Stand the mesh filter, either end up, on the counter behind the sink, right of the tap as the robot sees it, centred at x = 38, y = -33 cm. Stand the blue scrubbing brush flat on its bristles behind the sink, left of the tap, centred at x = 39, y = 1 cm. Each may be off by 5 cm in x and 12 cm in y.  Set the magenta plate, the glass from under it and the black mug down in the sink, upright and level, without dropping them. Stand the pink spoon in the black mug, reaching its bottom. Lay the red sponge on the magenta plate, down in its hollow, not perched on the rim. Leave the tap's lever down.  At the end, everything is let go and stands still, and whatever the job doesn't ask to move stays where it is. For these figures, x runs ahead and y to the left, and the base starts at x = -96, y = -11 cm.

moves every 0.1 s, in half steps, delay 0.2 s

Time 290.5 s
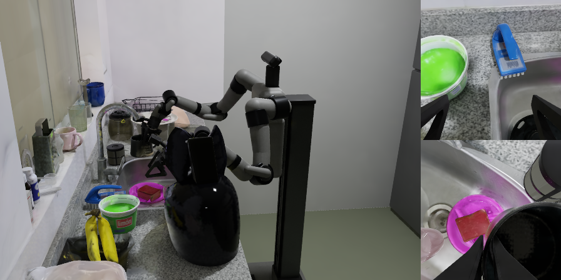C520 R415682721457583464439503579009e507653768 L436668612417555498497500600085e545675621

R509500451504480498491
R507500446502480500491
R511504445502480498491
R512510441500486498491
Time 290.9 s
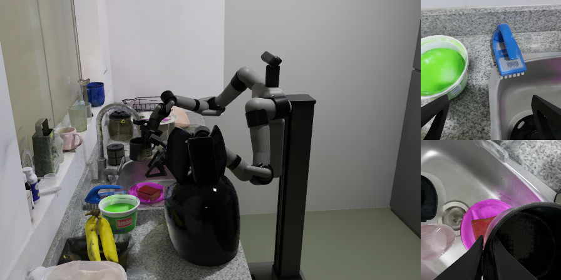C520 R418681709465584458426503567009e503646768 L436668612417555498497500600085e545675621

R508512438500490500491
R510516439500490500491
R510522437
R506526438502502502491
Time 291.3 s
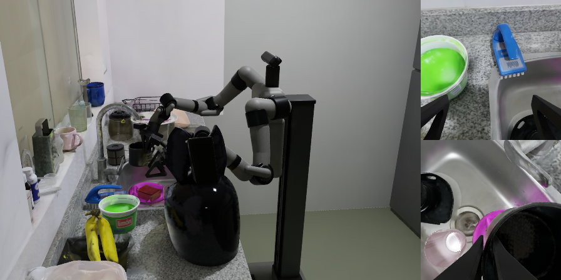C520 R421683696471584453419505558009e501645764 L436668612417555498497500600085e545675621

R508532437
R516542435500506498491e499524454
R516544437500508498491e501526452
R514544439498508498491
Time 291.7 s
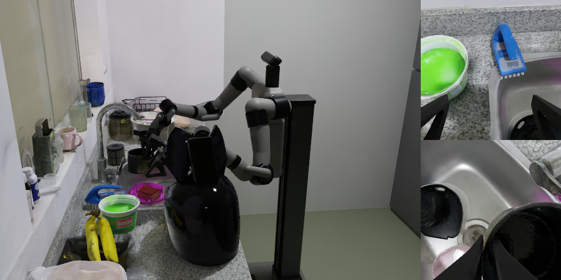C520 R422687682469583453419503558009e500649755 L436668611417555498497500600085e545675621

R510528455
R510530455500506500491
R507536450502510502491
R514546435500508500491
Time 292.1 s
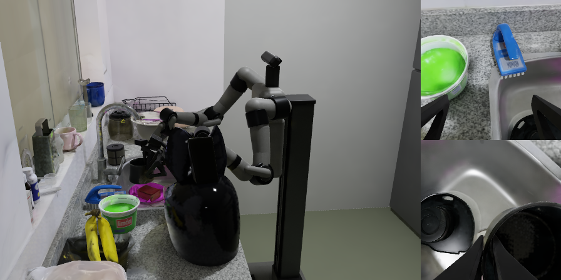C520 R425693672468582453421504561009e500654746 L436668611417555498497500600085e546675621

R514532457
R507536469500504500491
R501552470502508500491
R509560471502506498491
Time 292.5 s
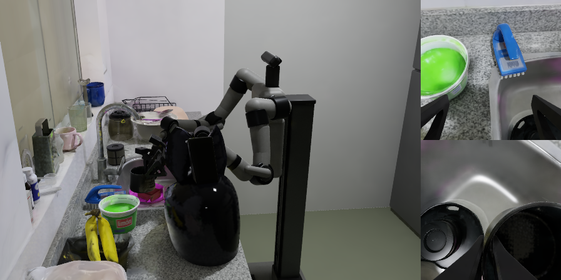C520 R426699662465582454424504565009e502658737 L436668611417555497497500600085e546675621

R514566479502504496491
R505570492
R505568494504504498491
R508562499
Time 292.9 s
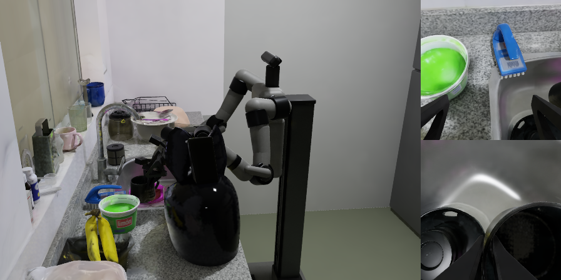C520 R426710658464582456427504568009e504660732 L436668611417555497497500600085e546675621

R507550495
R505538494
R509532495502500498491
R509528495
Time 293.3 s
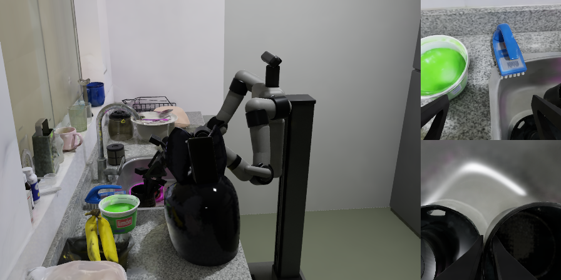C520 R426721658463583458428503570009e505662730 L436668611417555497497500600085e546675621

R507524495
R505520494
R507520495
R507518495
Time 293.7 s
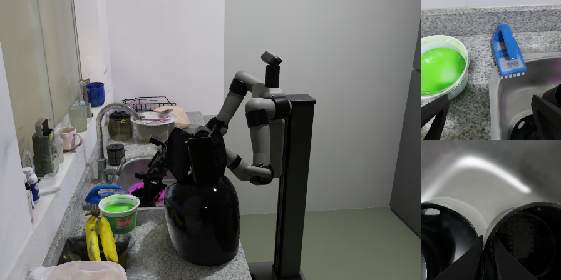C520 R426726658463583459429503570009e505662728 L436668611417555497497500600085e546675621

R506518497
R508518497
R508514497
R509508495500498498519
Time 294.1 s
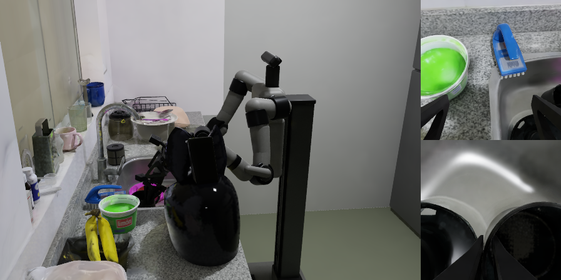C520 R426729658463583459429503570009e505661727 L436668611417555497497500600085e546675621

R507504495500498498519
R507504495500498498515
R508510501
R512514503
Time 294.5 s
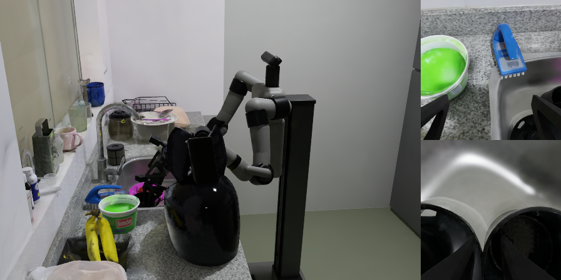C520 R425728657463583458428503570026e505661727 L436668611417555497497500600085e546675621

R510512503
R508510503
R506508503
R504504500
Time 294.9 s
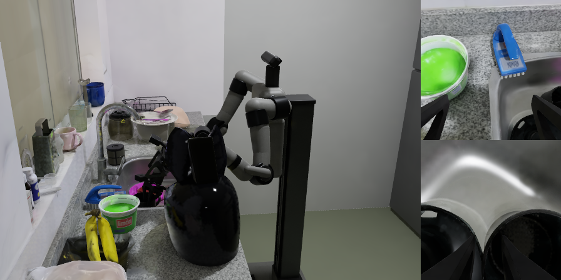C520 R425729658463583458428503570026e505661727 L436668611417555497497500600085e546675621

hold
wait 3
R500486500
R500472500
R498444502
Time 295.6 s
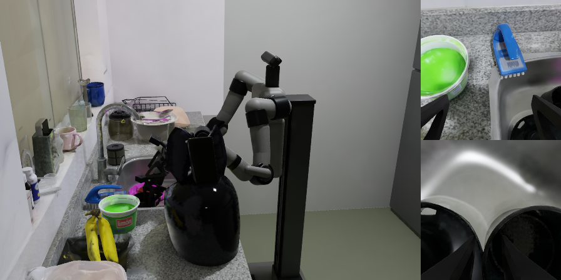C520 R426729658464583458428504569026e505661727 L436668611417555497497500600085e546675621

R497428508
R482422534504500500500
R473422554506500501500
R462424575508498501500
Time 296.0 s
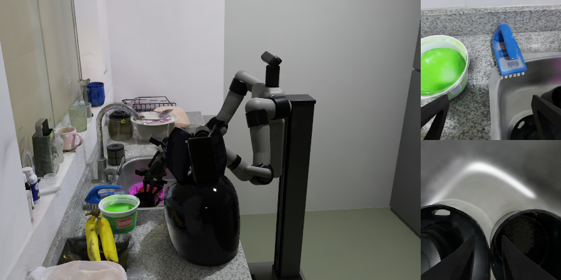C520 R427719658465583457428505569026e505661730 L436668611417555497497500600085e546675621

R459426584506496499500
R458426594506498499500
R460424595506498501500
R469426593504502502500
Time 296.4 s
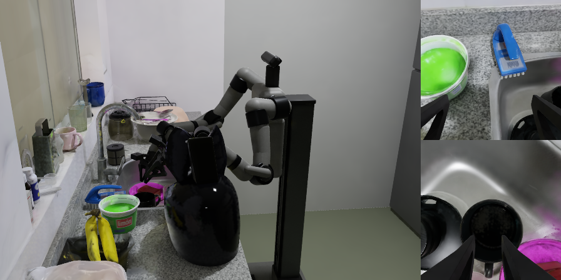C520 R420706672467586461426502567026e500655739 L436668611417555497497500600085e546675621

R474428596502504504500
R487444585499506506500
R494456576497508506500
R499462566495508506500
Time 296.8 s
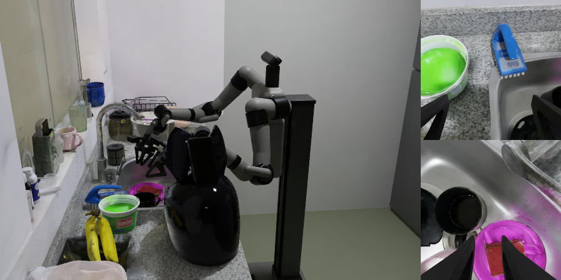C520 R414690692464585463427499569026e499648753 L436668611417555497497500600085e546675621

R502482544498506502500
R503482547500508504500
R507472555495510506500e522500546
R505464569495510510500e527498557
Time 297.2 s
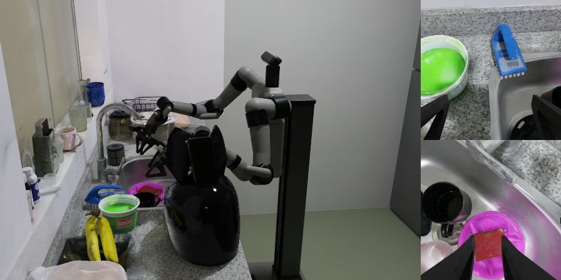C520 R413686702460583462430499572026e501648761 L436668611417555498497500600085e546675621

R498476556499508508500
R501478546497508506500
R505470547493508507500
R503462569495512510500
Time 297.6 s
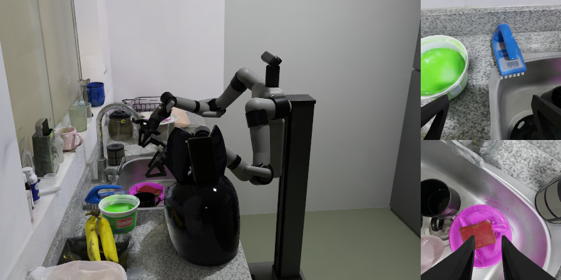C520 R414681713454581463435498576026e505649769 L436668612417555498497500600085e545675621

R503478551497508506500
R508484543498506504500e521492534
R509474551495508508500e526492541
R501460572495512512500
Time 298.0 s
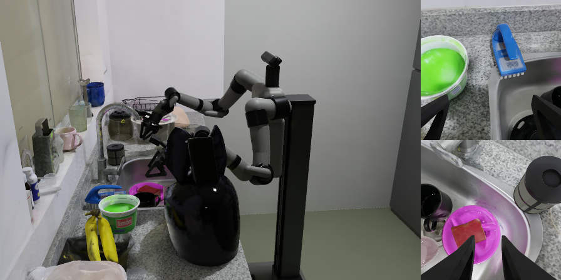C520 R414675723448577462440499580026e510650775 L436668612417555498497500600085e545675621

R501474546497508508500
R506482539497506506500
R507474547493508507500
R503464569495512510500
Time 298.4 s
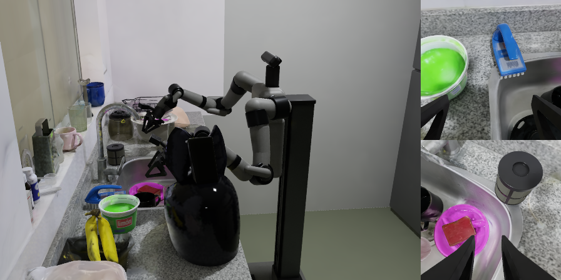C520 R415670734442573464445499584026e515650782 L436668612417555498497500600085e545675621

R504478539497506506500e520488526
R509486535498504504500e522488526
R508482557497510506500
R507476573497512508500
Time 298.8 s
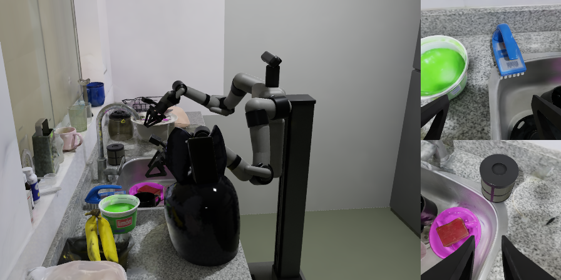C520 R416666745437569464451500587026e519651786 L436668612417555498497500600085e545675621

R507488533498504504500
R511494533498504504500
R511490549495508506500
R511492567498512504500
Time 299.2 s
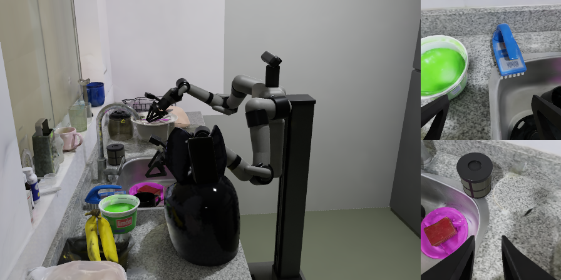C520 R416663757432566469457499590026e524651790 L436668611417555498497500600085e545675621

R509498535
R511500535498504502500
R511500553498508504500
R513502570500512504500
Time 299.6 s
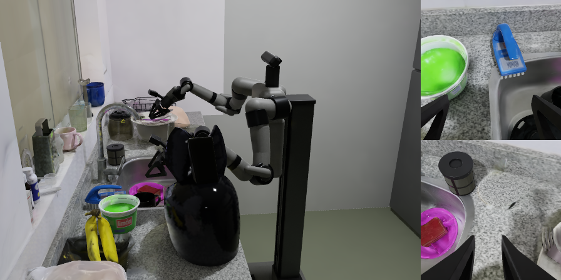C520 R418662768428564472464499593026e529652792 L436668611417555498497500600085e545675621

R510504539498506502500
R510506541498506500500
R511502553498508502500
R511500573500514504500
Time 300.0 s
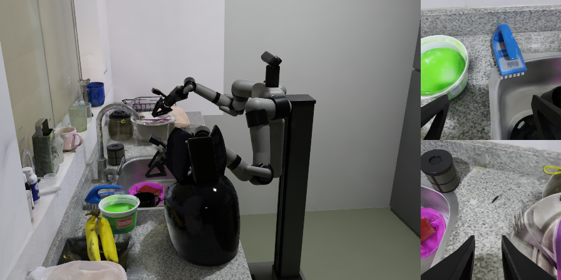C520 R420663779425563477470499595026e534654794 L436668611417555498497500600085e546675621

R508504543500508502500
R508504539500506500500
R508498545500506502500
R507498551500508504500
